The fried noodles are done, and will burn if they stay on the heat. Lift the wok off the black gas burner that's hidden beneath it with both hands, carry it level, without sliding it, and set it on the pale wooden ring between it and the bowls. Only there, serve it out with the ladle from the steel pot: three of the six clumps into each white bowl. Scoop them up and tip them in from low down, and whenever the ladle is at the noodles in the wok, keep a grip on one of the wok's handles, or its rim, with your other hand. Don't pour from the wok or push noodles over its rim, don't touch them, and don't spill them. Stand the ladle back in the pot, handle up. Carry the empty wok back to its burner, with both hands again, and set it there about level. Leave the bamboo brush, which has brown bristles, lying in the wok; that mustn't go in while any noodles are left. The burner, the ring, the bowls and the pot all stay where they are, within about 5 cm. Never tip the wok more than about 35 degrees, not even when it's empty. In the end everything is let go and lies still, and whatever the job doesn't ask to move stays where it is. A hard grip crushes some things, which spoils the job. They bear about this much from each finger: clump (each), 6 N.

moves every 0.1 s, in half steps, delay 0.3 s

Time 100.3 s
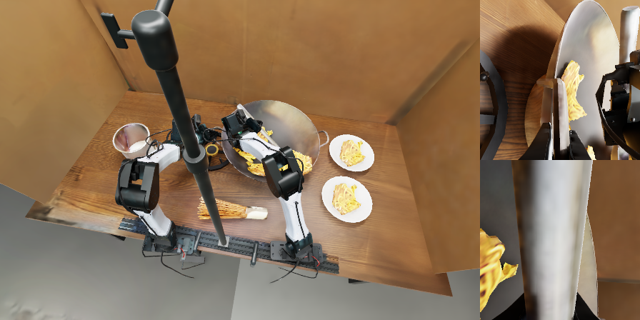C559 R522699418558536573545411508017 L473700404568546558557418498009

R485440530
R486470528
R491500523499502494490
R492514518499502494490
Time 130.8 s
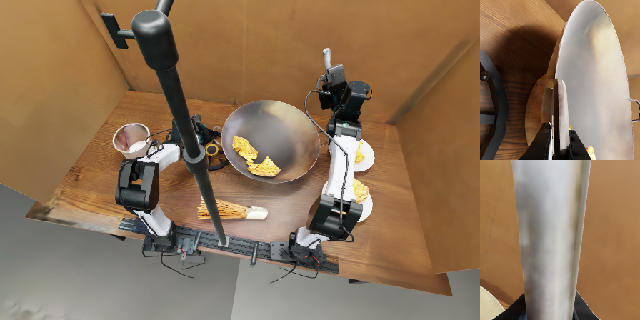C559 R576633408497512599592462508017 L473700404568546558557418498009

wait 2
R496502501499500506490
R491500504498498511490
R479500507496496526490
R467500510494492536490
R457502516492488545490
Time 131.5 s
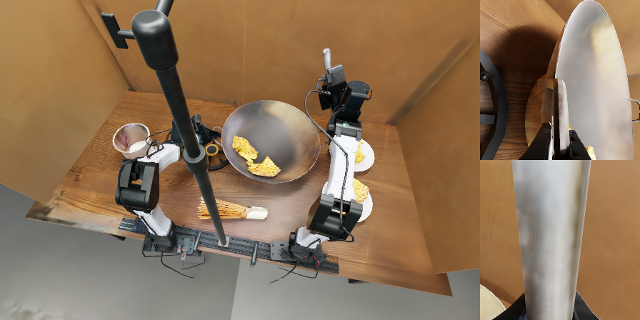C559 R576634408497513599593463508017 L473700404568546558557418498009

R453510519490486552490
R455516525489486556490
R455526529485486559490
R456536533481486560490
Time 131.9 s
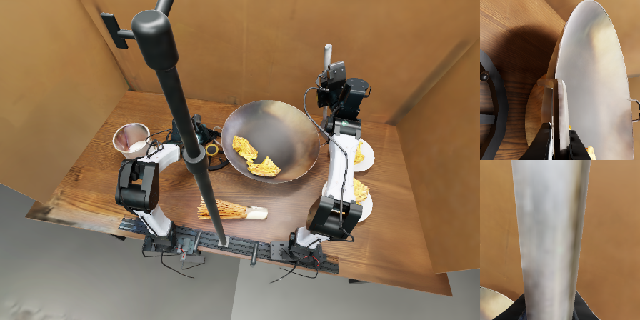C559 R571631408491513599597478511017 L473700404568546558557418498009

R455536535481486560490
R453540534481486560490
R451542534482486562490
R447554537482486562490
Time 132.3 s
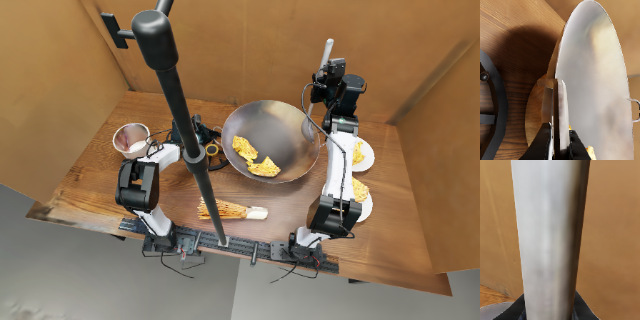C559 R564629409481512598598503518017 L473700404568546558557418498009

R444574540478486563490
R443602544472486564490
R442626549466486566490
R444634550464486566490
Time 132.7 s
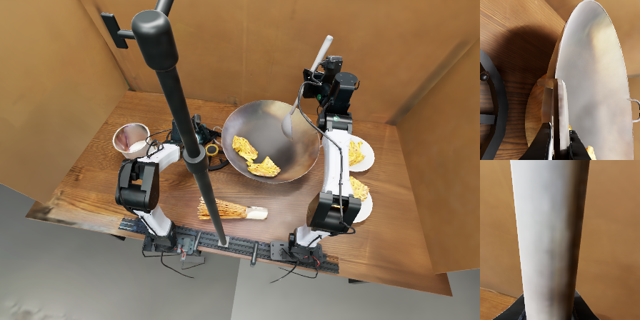C559 R556626412472505596593527526017 L473700404568546558557418498009

R445630546462486566490
R445626544464486564490
R444624542464486564490
R450632539464486558490
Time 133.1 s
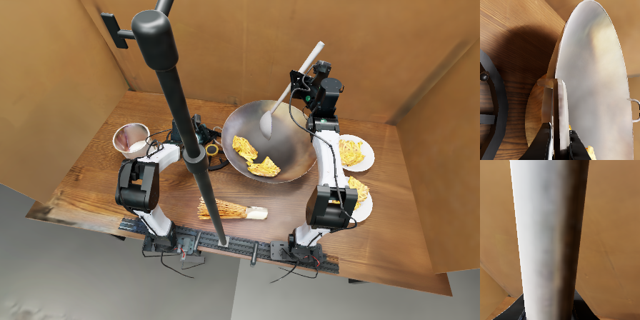C559 R546633416463499593579551533017 L473700404568546558557418498009

R459642534463488554490
R476652528465492541490
R487658524466496529490
R494656518470498520490
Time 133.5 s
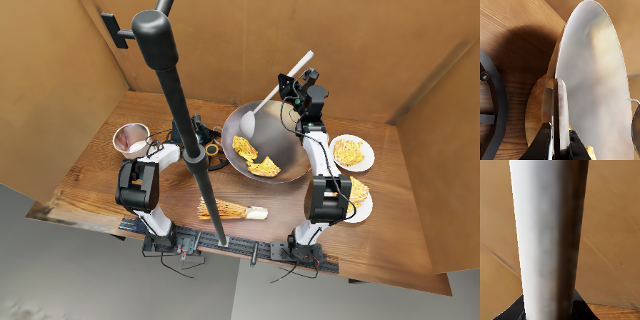C559 R536640420456492589561570537017 L473700404568546558557418498009

R497654515473500515490
R496644511476500510490
R496636511475500508490
R485606506479502499490
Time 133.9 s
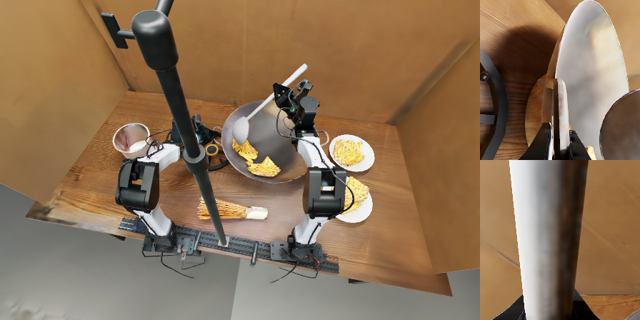C559 R534653422454491588552578535017 L473700404568546558557418498009

R476580502481502488490
R458552496488504474490
R453526493495506462490
R452494489508506455490
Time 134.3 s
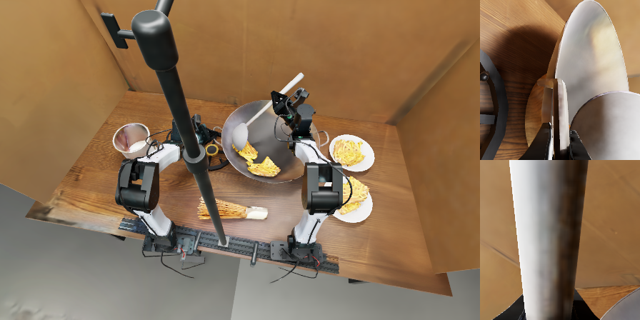C559 R532662422453494588552578534017 L473700404568546558557418498009

R454474486515506449490
R461490491516506447490
R474506496516506445490
R490522502514508445490
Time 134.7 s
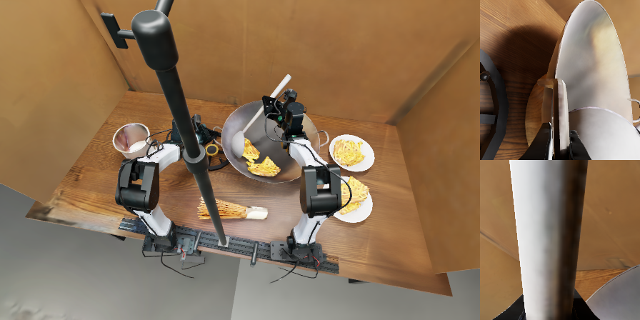C559 R524666420452506588566569531017 L473700404567546558557418498009

R499526502513508443490
R500528502515506443490
R500530502515506443490
R502530501515504443490
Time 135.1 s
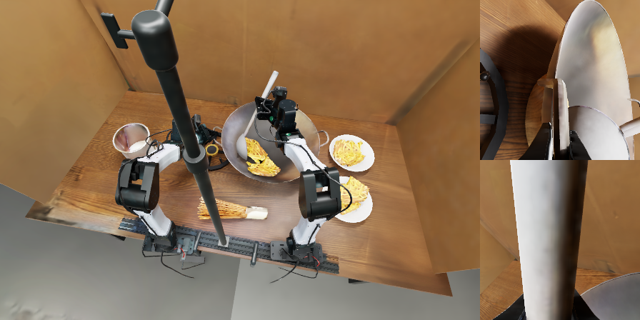C559 R518665419454512588581547536017 L473700404567546558557418498009

R504534501513506443490
R509536502513506441490
R511538502513506441490
R515540503512506440490
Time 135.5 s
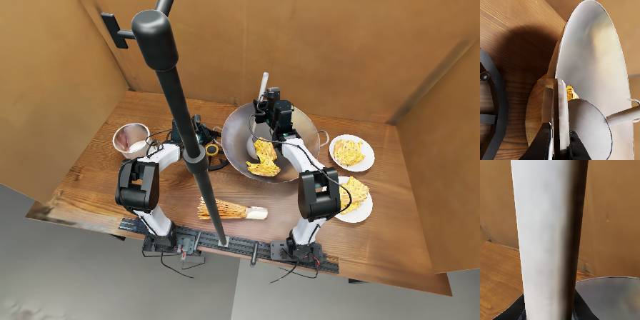C559 R516668419457518589590521539017 L473700404567546558557418498009

R515542503512504440490
R515550503510504438490
R513554503510504436490
R511564502505504435490
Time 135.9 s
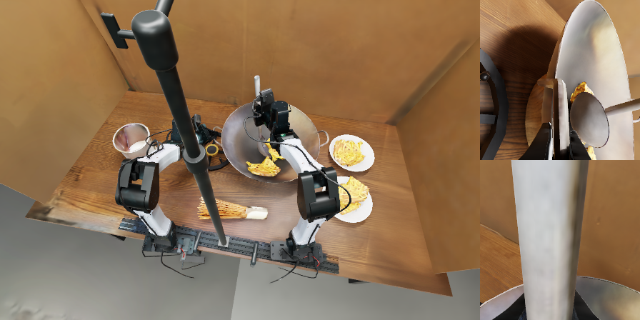C559 R516671419462521590592494540017 L473700404567546558557418498009

R509574502505504433490
R507586503503504434490
R507596503502506432490
R504616501502508430490
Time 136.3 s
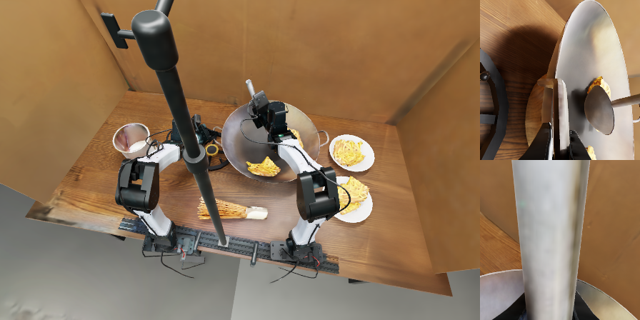C559 R516672418467523592586468539017 L473700404567546558557418498009

R502626500500508432490
R508620498497508443490
R512610497494508450490
R516598496495510454490
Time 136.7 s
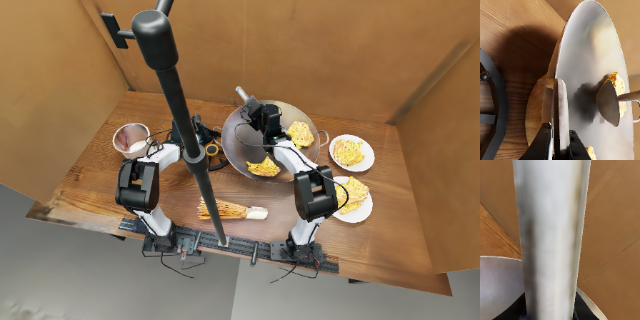C559 R513676418473523593575444536017 L473700404567546558557418498009

R513594495496508458490
R511594495495508460490
R513594495491508463490
R515588494490508467490
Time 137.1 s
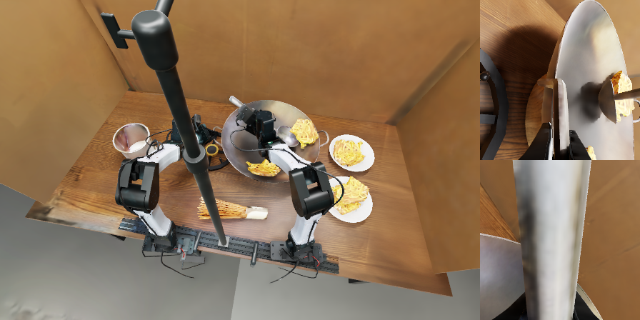C559 R511682418477524595565431533017 L473700404567546558557418498009

R515584492491506469490
R515584492493506471490
R513588493493506469490
R513588493489506472490
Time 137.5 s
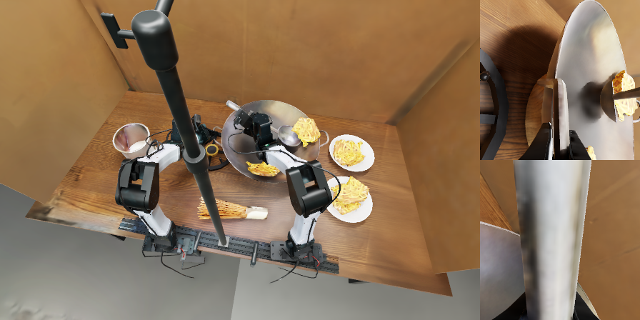C559 R510685418480524595559426531017 L473700404567546558557418498009

R515582492488506474490
R517574492489506478490
R517572492489506480490
R517572492489506480490
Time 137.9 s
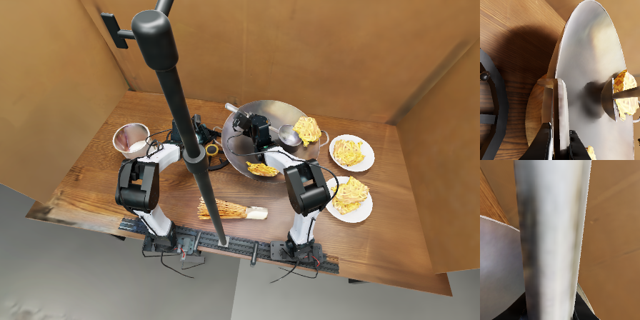C559 R510687418481523596556422530017 L473700404567546558557418498009

R517572492489506480490
R515562492490506482490
R511536495493504489490
R506510499
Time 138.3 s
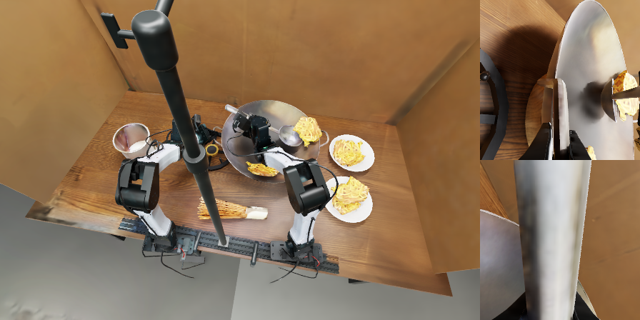C559 R510690418482524595553421530017 L473700404567546558557418498009

hold
hold
hold
hold
